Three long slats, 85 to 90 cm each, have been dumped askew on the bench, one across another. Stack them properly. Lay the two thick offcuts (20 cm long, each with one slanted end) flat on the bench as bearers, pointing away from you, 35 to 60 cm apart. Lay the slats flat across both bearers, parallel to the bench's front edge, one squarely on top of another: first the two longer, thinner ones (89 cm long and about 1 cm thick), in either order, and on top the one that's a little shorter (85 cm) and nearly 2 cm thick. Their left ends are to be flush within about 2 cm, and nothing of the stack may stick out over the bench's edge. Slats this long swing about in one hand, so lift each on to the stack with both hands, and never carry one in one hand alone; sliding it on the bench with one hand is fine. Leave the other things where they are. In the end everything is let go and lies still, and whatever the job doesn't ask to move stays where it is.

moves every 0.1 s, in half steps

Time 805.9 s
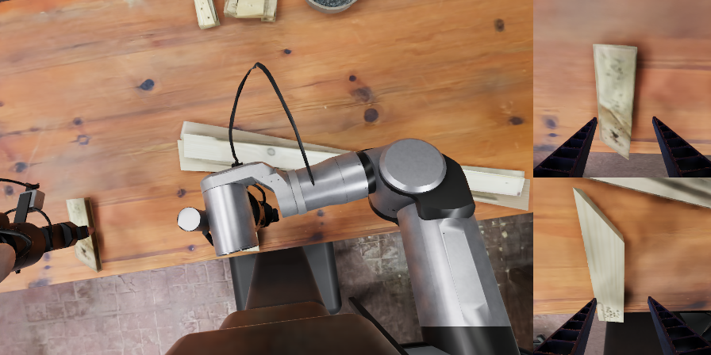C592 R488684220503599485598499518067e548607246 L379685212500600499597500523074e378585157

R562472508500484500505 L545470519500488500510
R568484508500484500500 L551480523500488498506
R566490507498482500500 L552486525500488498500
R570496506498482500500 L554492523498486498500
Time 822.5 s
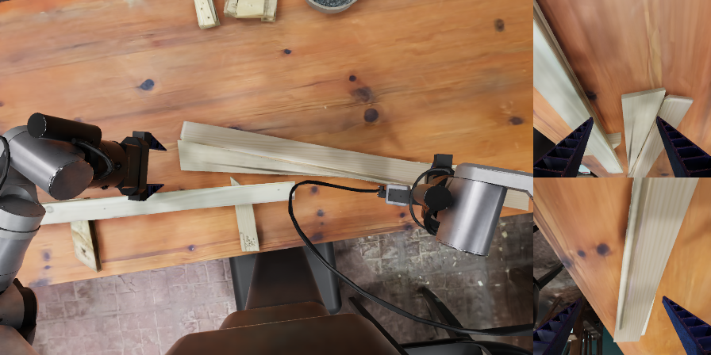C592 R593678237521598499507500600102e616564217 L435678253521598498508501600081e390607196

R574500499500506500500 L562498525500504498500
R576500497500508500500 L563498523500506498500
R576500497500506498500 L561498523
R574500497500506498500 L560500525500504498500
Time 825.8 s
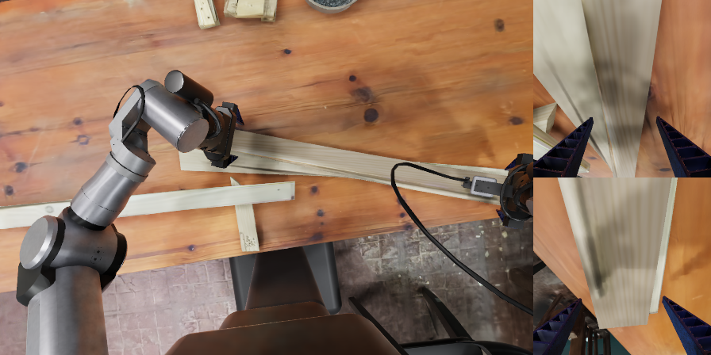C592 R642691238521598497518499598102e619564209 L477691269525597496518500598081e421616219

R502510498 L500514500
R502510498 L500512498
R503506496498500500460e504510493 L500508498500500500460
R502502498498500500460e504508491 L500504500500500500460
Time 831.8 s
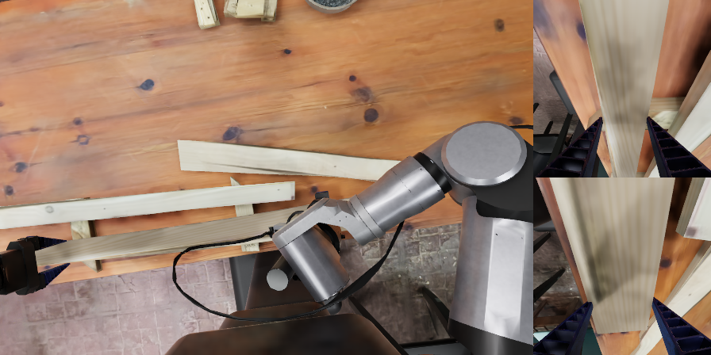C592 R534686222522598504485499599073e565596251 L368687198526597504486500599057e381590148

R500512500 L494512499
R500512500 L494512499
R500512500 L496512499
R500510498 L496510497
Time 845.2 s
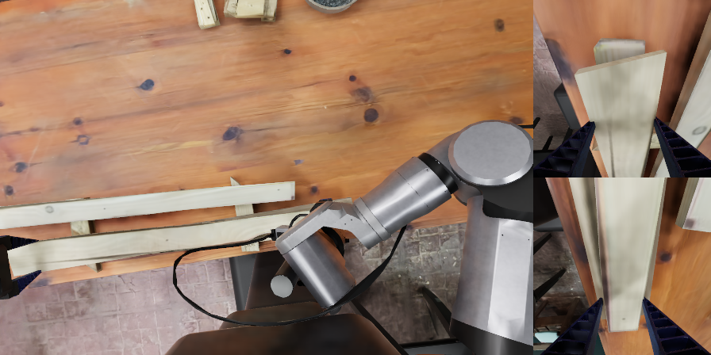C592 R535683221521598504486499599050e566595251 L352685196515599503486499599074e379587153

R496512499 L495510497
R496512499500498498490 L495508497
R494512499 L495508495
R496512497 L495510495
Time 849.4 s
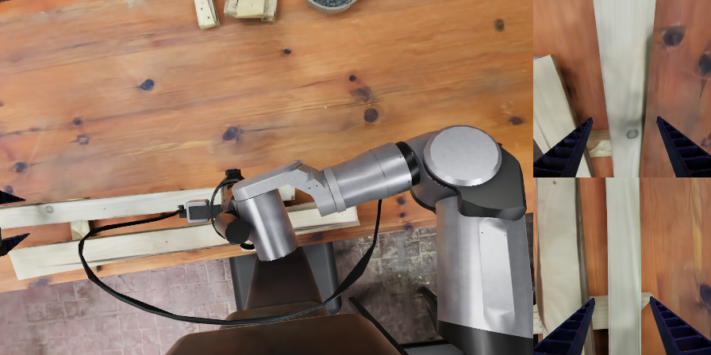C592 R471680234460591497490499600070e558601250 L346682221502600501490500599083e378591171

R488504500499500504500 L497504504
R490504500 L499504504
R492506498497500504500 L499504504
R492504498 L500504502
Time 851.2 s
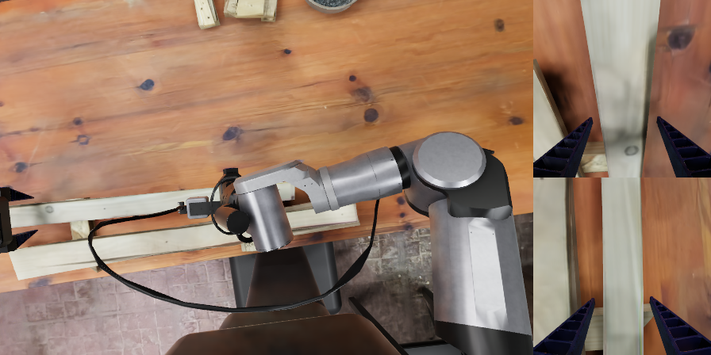C592 R468687234457590496490500599070e558605248 L345689222502600500490500599083e380596174

R500506500500500500460 L500506500500500502460
R500502502500500500460 L500502500500498502460
R500500500500500500460 L500500500500500500460
R500500500500500500460 L498498500500500500460
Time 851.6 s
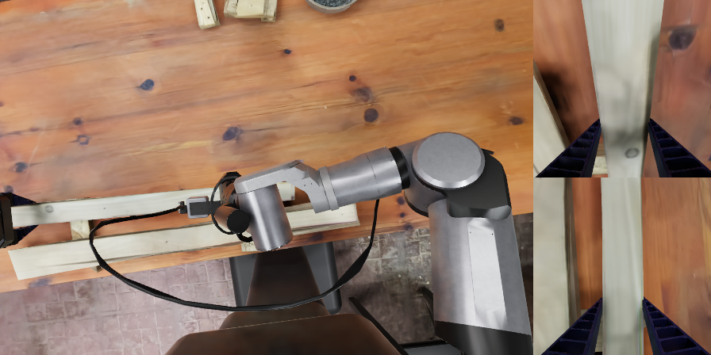C592 R468688234457590496490500600049e557605248 L346689222501600500490500599057e380596174

R502500500500500498460 L498498500500500500460
R502500500500500498460 L500498500500500500460
L500500500
L498498502
L500498500
L500500500
hold
R504480499 L502478498
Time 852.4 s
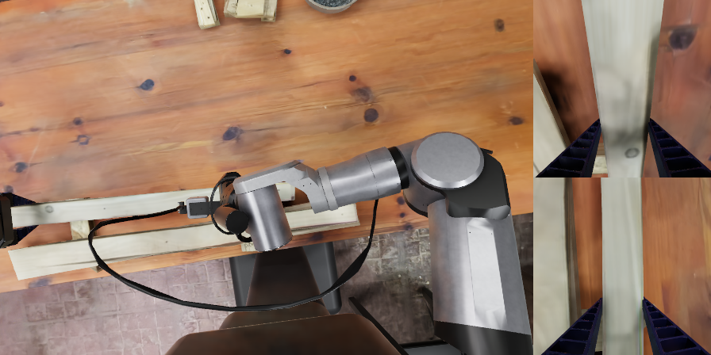C592 R469687234458590496490500599049e558604248 L346689222501600500490500599057e380595173

R507458495 L507458495
R519452488502498502490 L518452483
R533456480 L533458470500498500490
R542470472500496500490 L543472460
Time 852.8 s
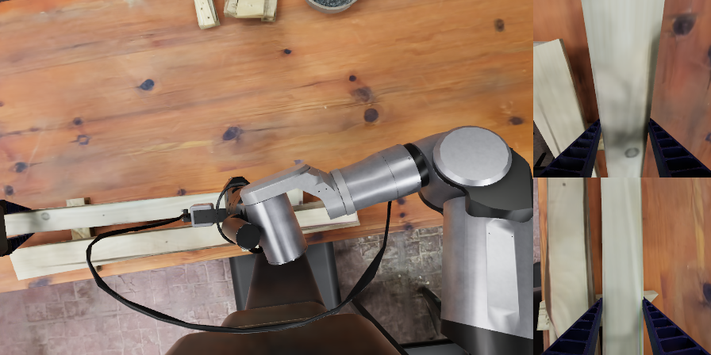C592 R474679231457590496489499599049e562600249 L351680218502600501488500599057e378586165

R545480468 L545482458500498502490
R548490467 L550492455
R550496465500496500490 L552496454500498500490
R552500466 L553502452
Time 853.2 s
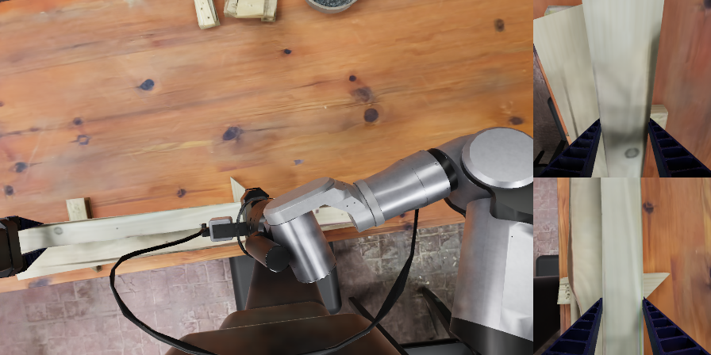C592 R483676225457590496487499599049e570599249 L361678209501600501486499599057e378576155

R550502465498496500490e549512481 L550502453498498500490e512488449
R531502478e531512486 L530502471e509502467
R526504481 L525504477
R528504481 L527504477
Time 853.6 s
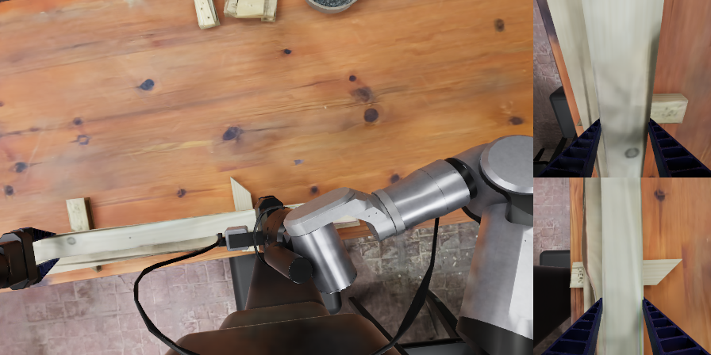C592 R490677221457590495485499599049e577601246 L368678203501600501485499599057e380575148

R529506477500498500490 L530506471500498500490
R519504488 L518504483
R514508491 L513510486
R512512492 L510512490
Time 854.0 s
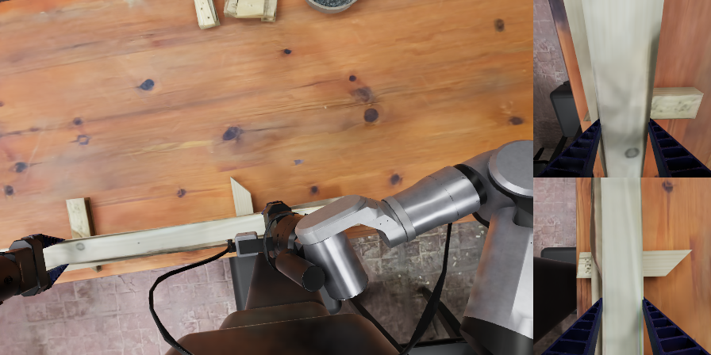C592 R494678218457590495485499599049e580601244 L372680200501600501484499599057e381576144

R512514490 L511514488
R510510492 L508512489
R507508493 L506510489
R507508495 L506508491
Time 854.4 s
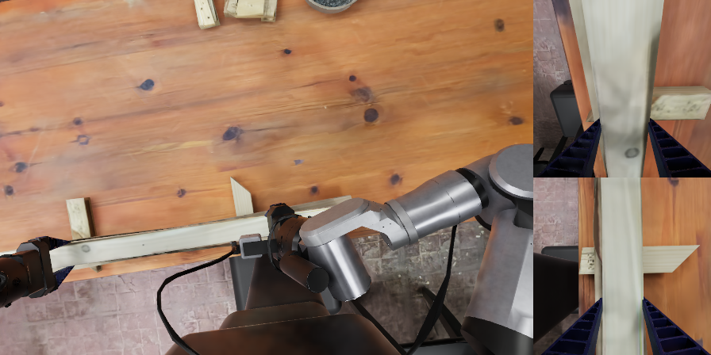C592 R496680217457590495485499599049e582603243 L374682198501600501484499599057e382576143

R507510495 L506510491
R509510496500498500490 L506510491
R507506497 L504506493
R502502498
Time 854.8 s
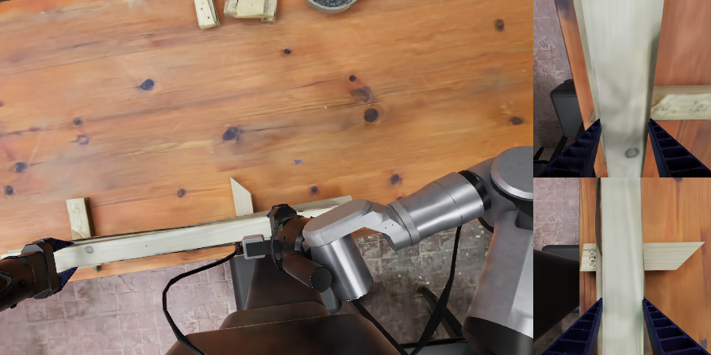C592 R497682216457590494484499599049e583603242 L375683197501600501484499599057e382577142

hold
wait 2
R500504498 L500502500
R500504498 L500504500
R502504500498500500540 L500502500500500500540
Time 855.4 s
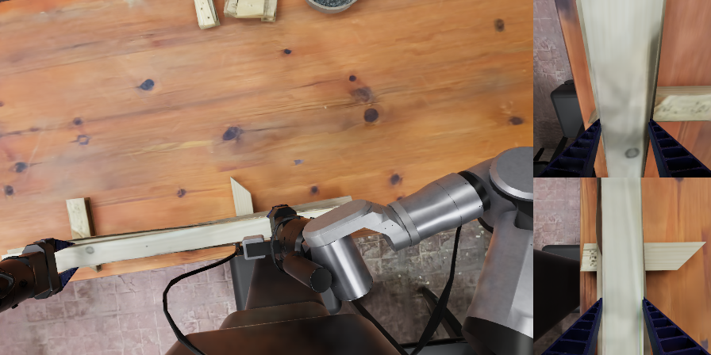C592 R497682216457590494484499599052e583603242 L375684197501600501484499599060e382577142

R502502502500500500540 L500500500500500500540
R500500502500502500534 L500500500500498500533
R498498500500500500514 L502502500500498500514
R496498497
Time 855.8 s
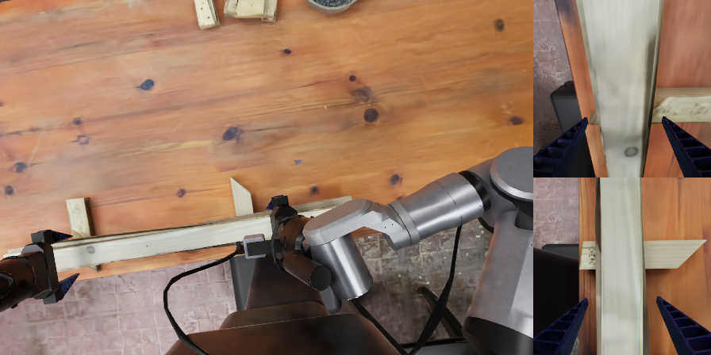C592 R497682216458590494484499599088e583603242 L374684197500600501484499599096e382577142

hold
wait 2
R500484500 L502484500
R500468500 L502468500
R498450510 L499452506
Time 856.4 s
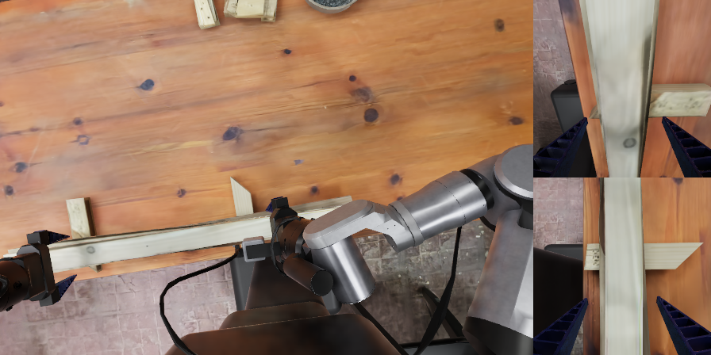C592 R497678216458590493483500599088e583600243 L375679197500600501483499599096e382575142

R497440516 L498442510
R492440531 L495442525
R492444541 L492446537
R489458553 L491458545
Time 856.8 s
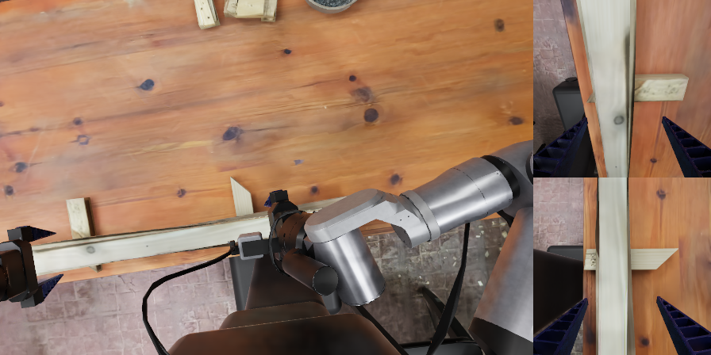C592 R496667221458590493483500599088e583592246 L374668203501600501484499599096e382572143

R489472553 L489472545
R493480545e508486500 L490482537
R494488527e507496497 L494490519
R498494522 L494494517
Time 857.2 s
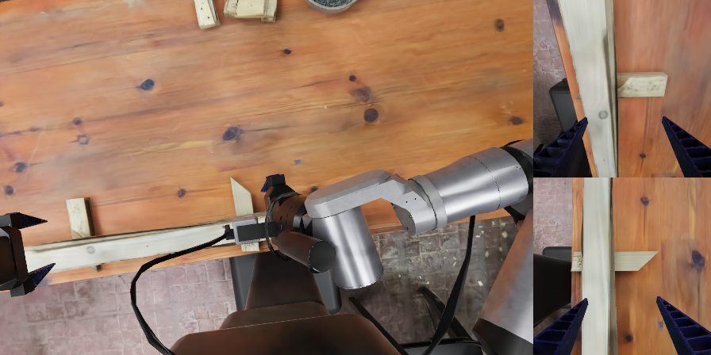C592 R495663228458590494483499599088e584588247 L373665210500600501484499599096e380569149

R498496522 L494496519
R495496525 L494496521
R496496520 L495498515
R498496518 L495498513
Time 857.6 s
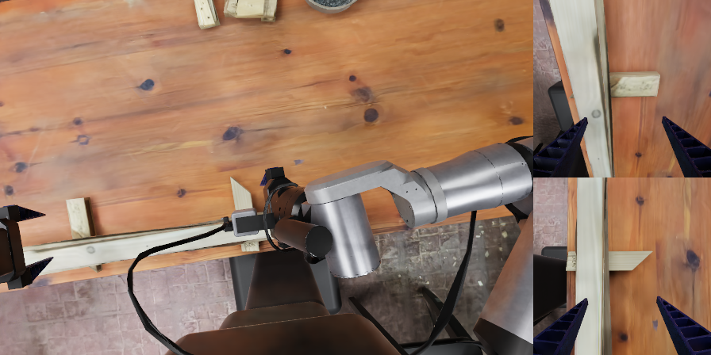C592 R495662232458590494483499599088e584587247 L373664213500600501484499599096e379568153

R499496516 L496498511
R497498516 L496498511e498504510
R497498516 L496498511
R497498514 L496498509
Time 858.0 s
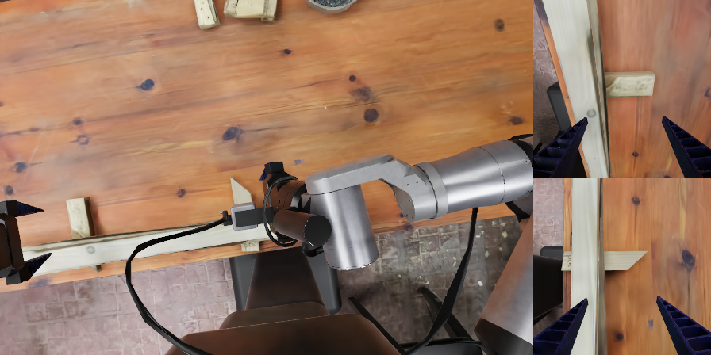C592 R494662234458590494483499599088e584586247 L372663216500600501484499599096e379568155

R498498510 L497498505
R499498506
hold
hold
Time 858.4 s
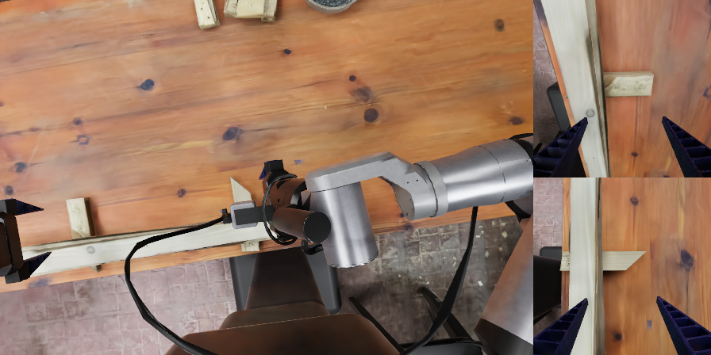C592 R494662235458590494483499599088e584586247 L372663216500600501484499599096e378567156

hold
hold
hold
hold
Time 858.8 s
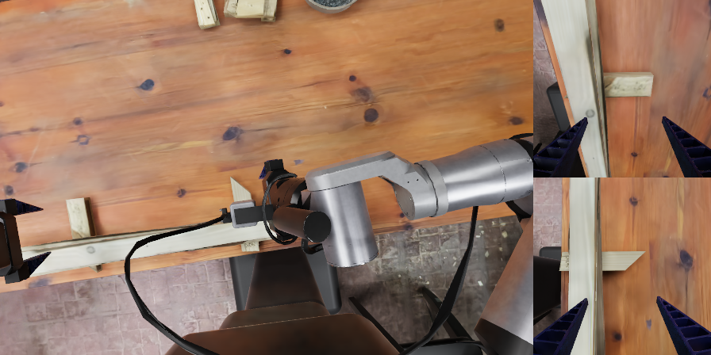C592 R494662235458590494483499599088e584586247 L372663216500600501484499599096e378567156

hold
hold
hold
hold
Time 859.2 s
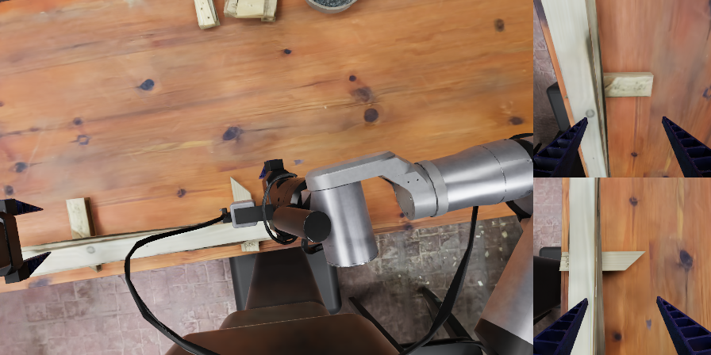C592 R494662235458590494484499599088e584586247 L372663216500600501484499599096e378567156

hold
hold
hold
hold
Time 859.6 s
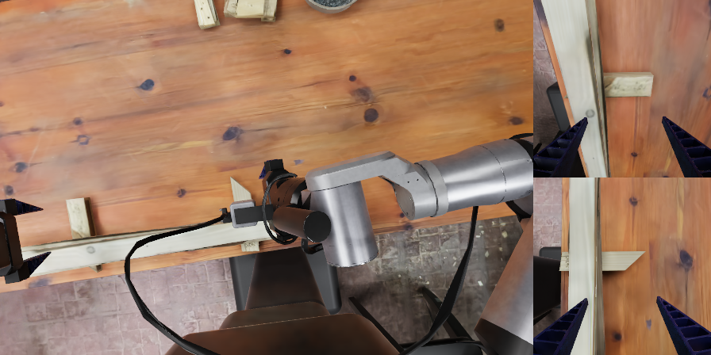C592 R494662235458590494484499599088e584586247 L372663216500600501484499599096e378567156

done
